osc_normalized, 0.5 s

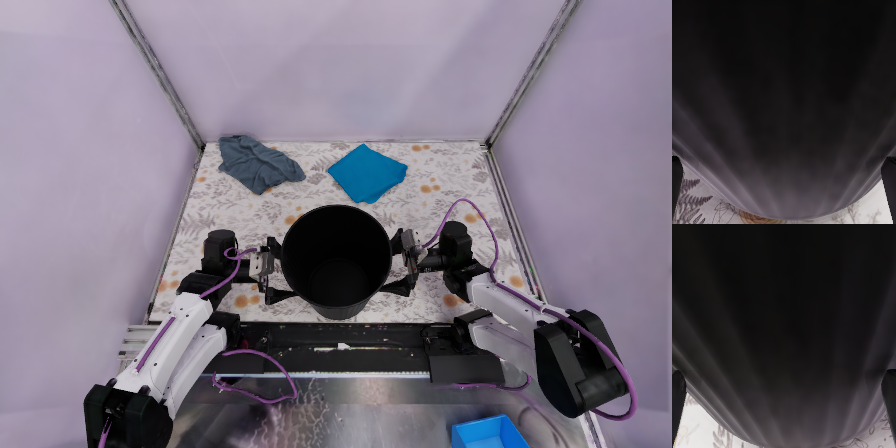R 149 -84 149, -6 99 -11, 100 6 -5, 89. L 137 126 154, 7 -98 -19, -99 -6 -8, 88. Camera -121 12 859, 50 2 -87, 1 -100 -2

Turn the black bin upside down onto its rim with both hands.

[0.001, 0.001, 0.003, -0.003, 0.000, 0.004, -1.00, 0.004, 0.003, 0.001, -0.006, -0.004, -0.006, -1.00]
